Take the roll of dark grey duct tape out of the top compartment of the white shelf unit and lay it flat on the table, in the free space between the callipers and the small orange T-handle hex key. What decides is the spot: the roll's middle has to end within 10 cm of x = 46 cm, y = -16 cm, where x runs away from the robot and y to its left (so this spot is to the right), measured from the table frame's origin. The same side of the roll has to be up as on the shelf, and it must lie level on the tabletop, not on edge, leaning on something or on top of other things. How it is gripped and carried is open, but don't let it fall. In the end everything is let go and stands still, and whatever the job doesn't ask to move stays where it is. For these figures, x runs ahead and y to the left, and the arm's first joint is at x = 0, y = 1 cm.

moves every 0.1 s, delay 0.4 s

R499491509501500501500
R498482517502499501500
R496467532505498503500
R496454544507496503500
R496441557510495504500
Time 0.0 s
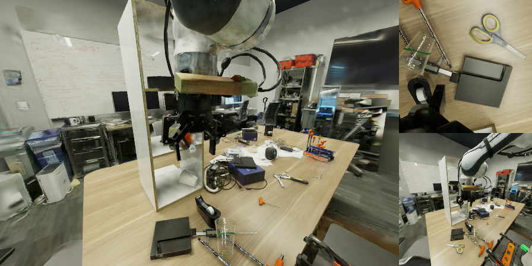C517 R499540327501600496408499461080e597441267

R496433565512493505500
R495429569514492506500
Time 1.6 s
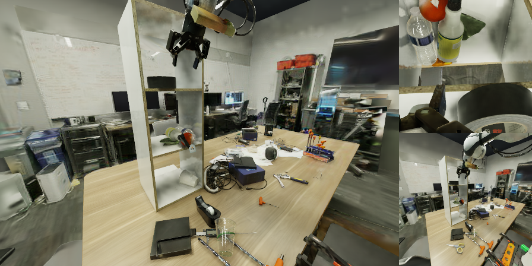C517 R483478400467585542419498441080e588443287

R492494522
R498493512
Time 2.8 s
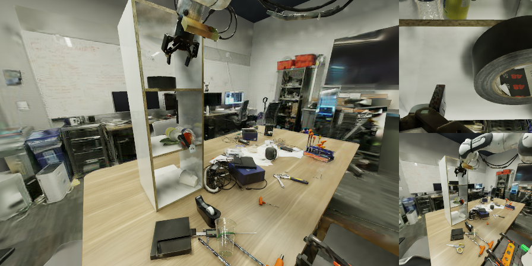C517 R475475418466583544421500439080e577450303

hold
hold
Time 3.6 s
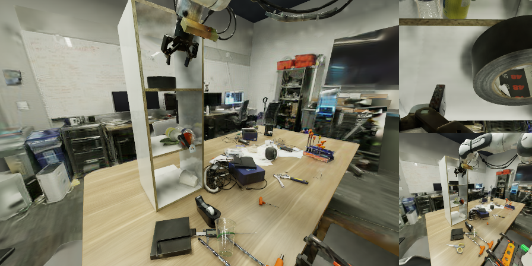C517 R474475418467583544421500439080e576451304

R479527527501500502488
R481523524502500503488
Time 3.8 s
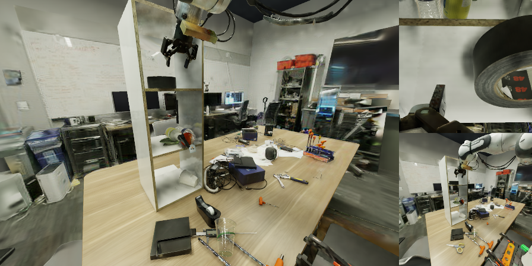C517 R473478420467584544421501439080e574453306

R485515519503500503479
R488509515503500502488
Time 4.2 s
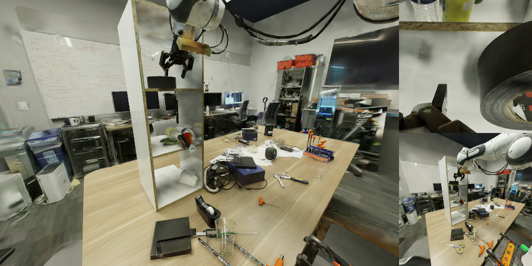C517 R469489426468585542421500439068e570458312

R495498506502500502460
R496497506502500502460
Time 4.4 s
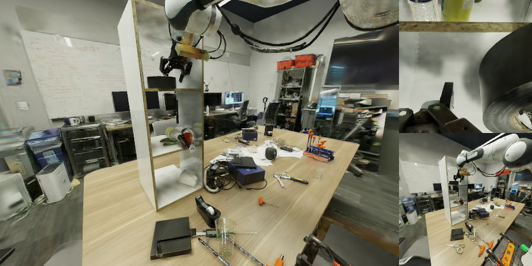C517 R467491428468585542421500439063e569460314

R497499506502501502460
R498500506502501502469
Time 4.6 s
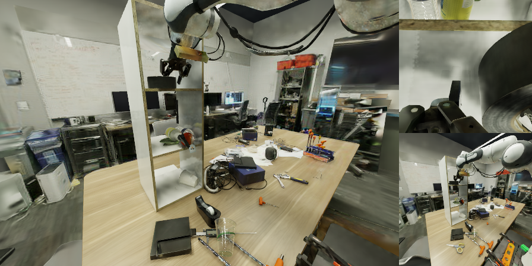C517 R466491429468585542421500439049e568460314

R498500506502501502469
R498500505501501502469
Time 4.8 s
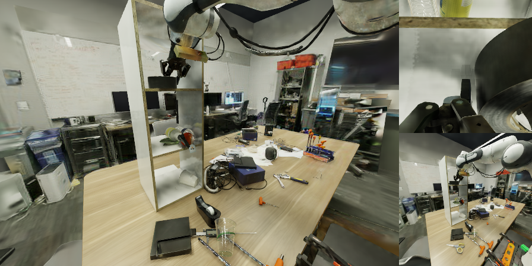C517 R466491429467584543421500439035e568461314

R499500503
hold
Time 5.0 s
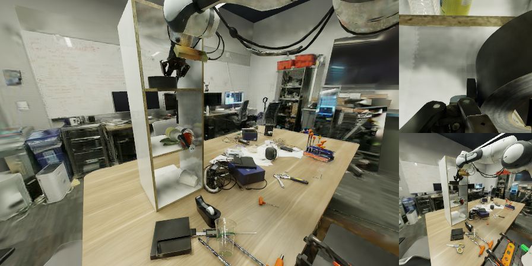C517 R466491429467584543421500439031e568461315

hold
hold
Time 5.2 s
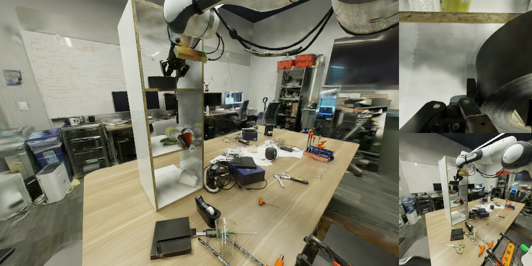C517 R466491430466583544421500439031e568461315

R501497498
R502493497
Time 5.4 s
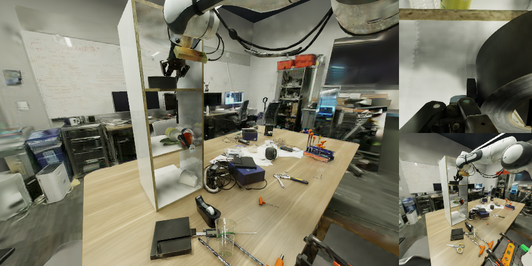C517 R465491430466583544421500439031e568461315

R505489492
R508485487
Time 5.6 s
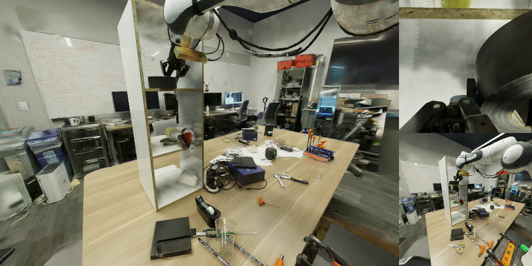C517 R466490431466583544421500439031e568461315

R508485487
R507485487
R507488487
R507490488
R507491488
R507491488
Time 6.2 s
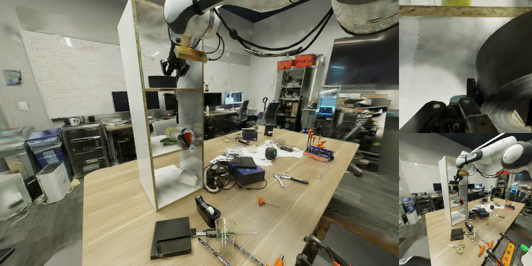C517 R466489430466583545421500439031e568461315

R506492489
R505494490
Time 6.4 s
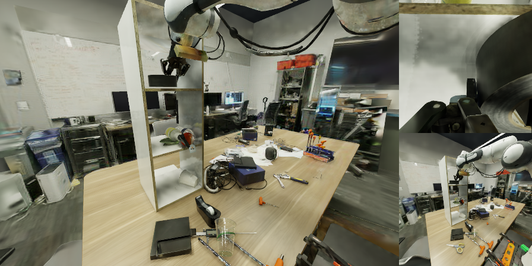C517 R466489430466583545421500439031e568460314

R504498493
R503501496
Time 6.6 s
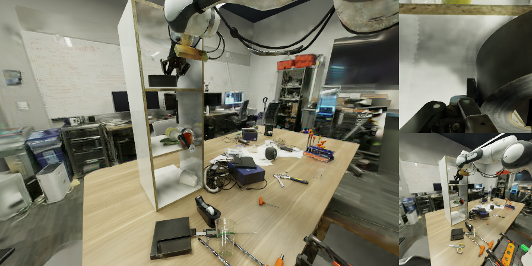C517 R466488430466583545421500439031e569460314

R501503500
R500503502
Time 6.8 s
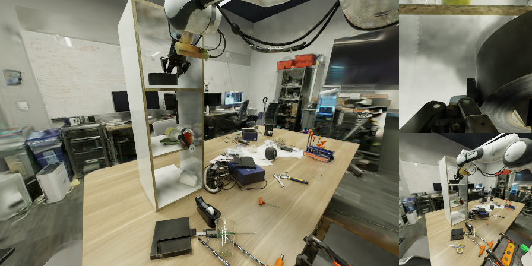C517 R467486428466582545421500439031e570459313

R499502502
R498500502
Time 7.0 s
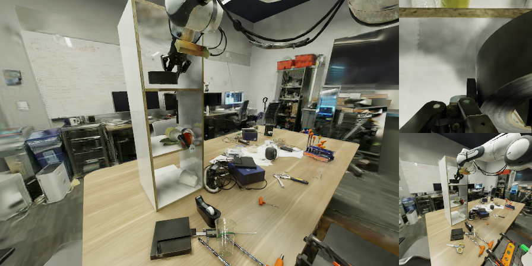C517 R467486427466583545420500439031e570458312

R497499502
R497499502
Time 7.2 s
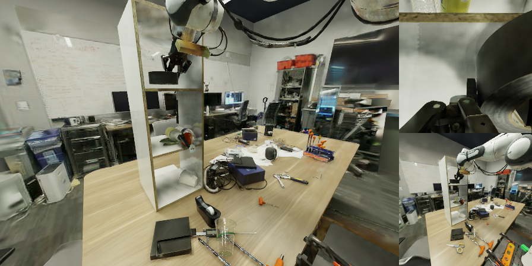C517 R468487427466583544420500440031e570458312

R497499502
R497499502
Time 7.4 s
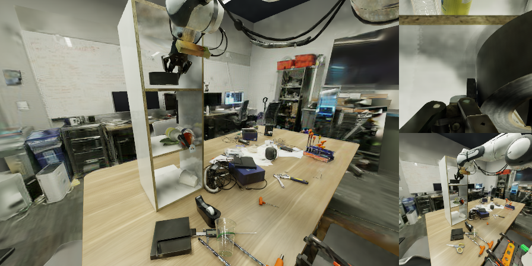C517 R468487427466583544420499440031e571457312

R497499502
R497499502
R505499493
R512498484
R524498469
R536497455501498500490
R551497440502496500490
R562499428502494499490
R573515427502493499490
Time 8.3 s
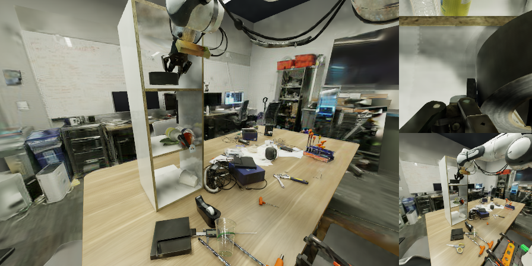C517 R469487426466584543420499440031e571457311

R579529429503492499490
R580551443503491499490
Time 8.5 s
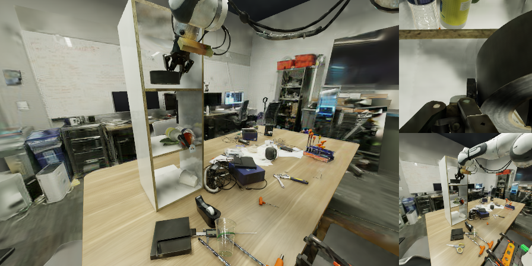C517 R473486420465584542421498439031e576452305

R579567457503490499490
R574578473504490499490
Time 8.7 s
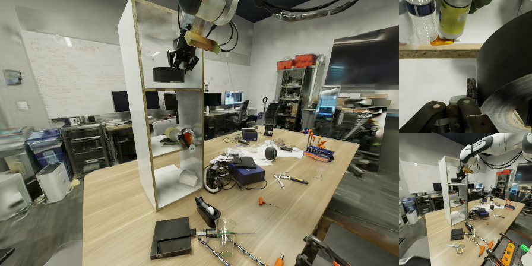C517 R480484412464584541423498436031e583446296

R568583485504490500490
R561584492504489500490
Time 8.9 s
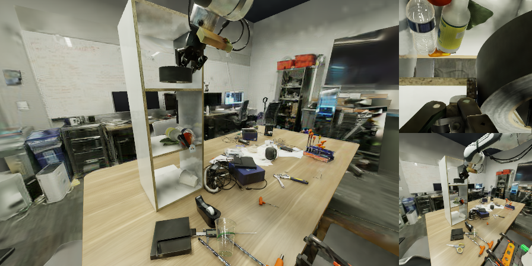C517 R490489403462584539426497433031e590442286

R555583496504488500490
R551580497505488500490
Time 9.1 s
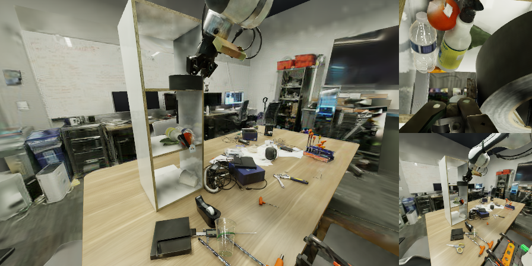C517 R500499399460584536430497429031e595441280

R548579499505489500490
R547579501505489500490
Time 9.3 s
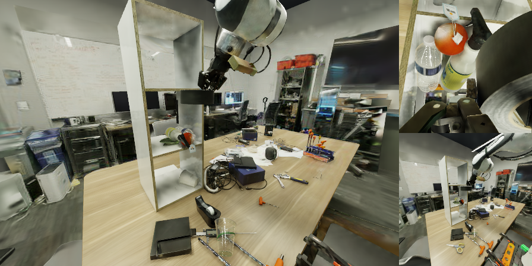C517 R509512399459585534433497426031e597441278

R547581502504489499490
R548581504504490498490
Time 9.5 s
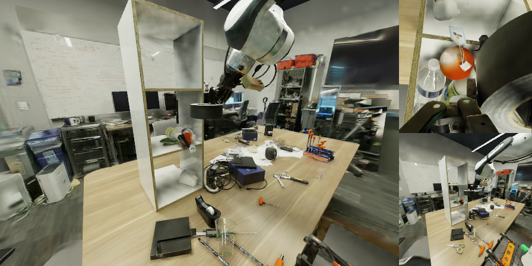C517 R516524399456584531438497422031e598441279

R549582505504491498490
R549582505504493497490
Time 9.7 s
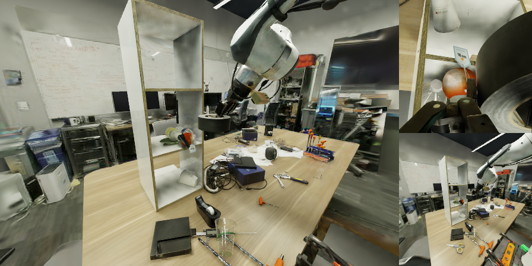C517 R523536400453583529443496418031e598441282

R549583504504494497490
R549584503503495497490
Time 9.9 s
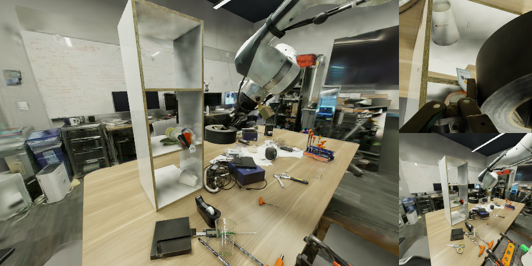C517 R527545400451583527446496416031e597441285

R550585503502497497490
R547586504501498498490
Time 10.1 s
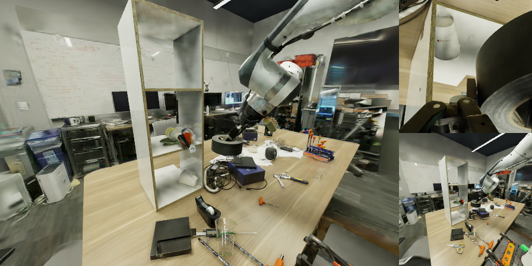C517 R536560401449582526450496413031e593443292

R545586506
R541588506
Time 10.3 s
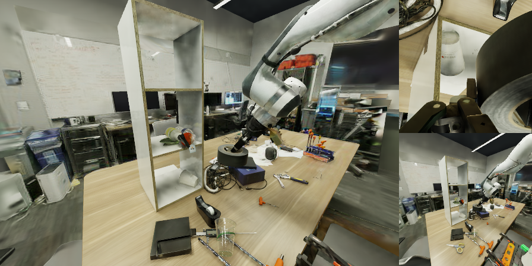C517 R542572402449582526452498412031e589446298

R538590506
R532588505
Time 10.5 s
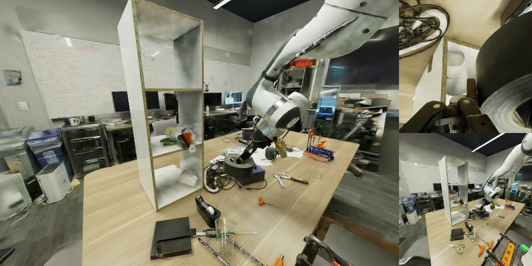C517 R549585402450583526452498412031e586449306

R527585504
R520577503
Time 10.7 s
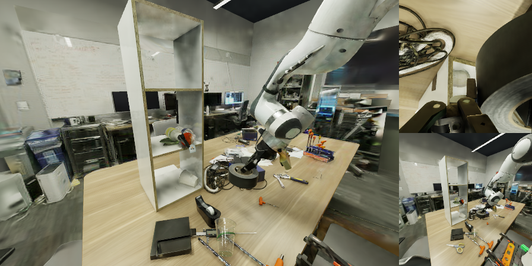C517 R554597402450583526452498412031e583454314

R515569502
R511556501
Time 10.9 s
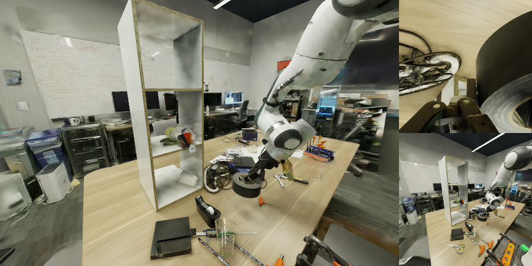C517 R559609403450583526452499412031e581461323

R509546500
R508535499
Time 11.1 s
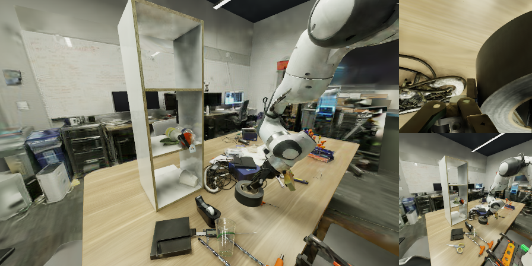C517 R562618404450583526453499412031e580467328

R508527498
R508520497
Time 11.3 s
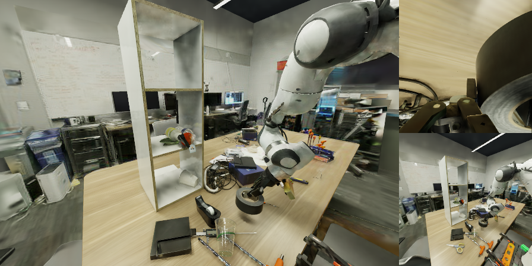C517 R563631404450583525453499412031e578476335

R508515496e497511505
R508511495e496508503
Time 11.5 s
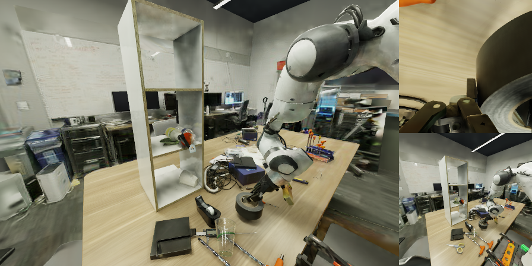C517 R563636405450583525453499412031e577480338

R508509494
R509506493
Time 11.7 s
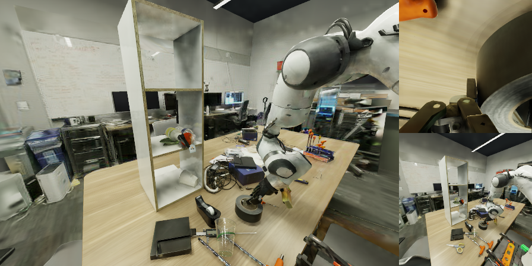C517 R563641405450583525453499412031e576484340

R509503492
R509502492
